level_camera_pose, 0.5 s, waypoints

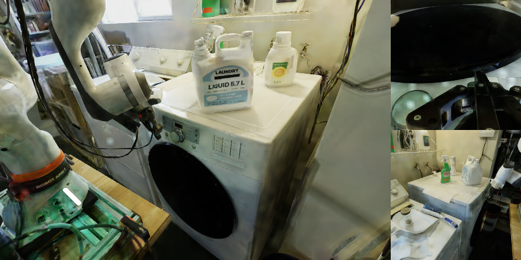R -191 430 651, 17 97 17, -71 -1 71, 0. Camera 413, -4 53 84, 100 8 0
R452608413517597517429499571000

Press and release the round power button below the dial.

R452607412517597517429500571000
